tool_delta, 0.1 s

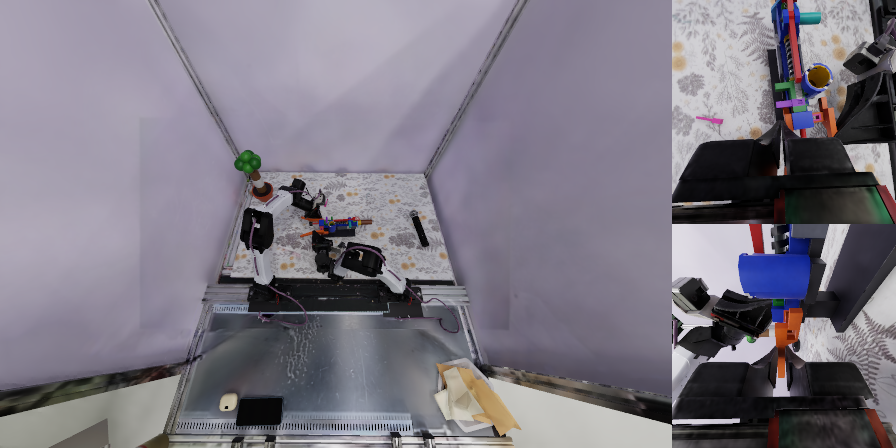R -102 882 454, -4 0 100, 1 100 0, 13. L -80 871 544, 81 58 -8, -4 -8 -100, 0. Camera 972, 0 87 50, 100 0 0

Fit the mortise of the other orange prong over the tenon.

R500497500501500502487 L500501501499500500500
